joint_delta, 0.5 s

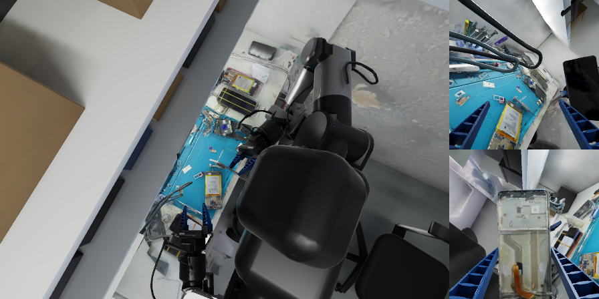R joints -33 -79 99 -120 142 60 139, 167 -60 195, 29 94 17, 50 0 -87, 76. L joints 29 22 12 -124 -72 -68 -46, 240 125 145, 49 -86 -16, -59 -46 67, 101. Camera 180 -3 940, 7 -14 -99, -89 -45 0

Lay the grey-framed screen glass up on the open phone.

R500500500500500500500489 L487480276491567550459500
